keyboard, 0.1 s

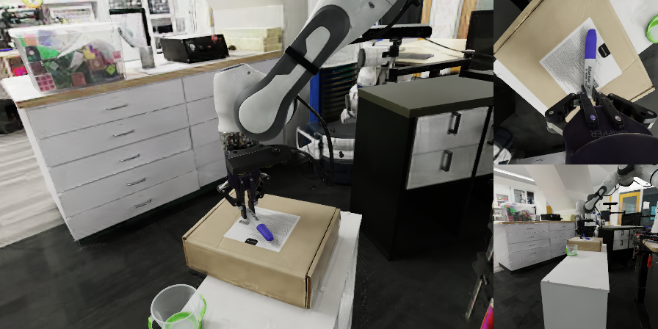R -29 462 678, 4 100 -9, -91 1 -41, 18. Camera 561, -3 44 90, 100 7 0

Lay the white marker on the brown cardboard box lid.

> x18
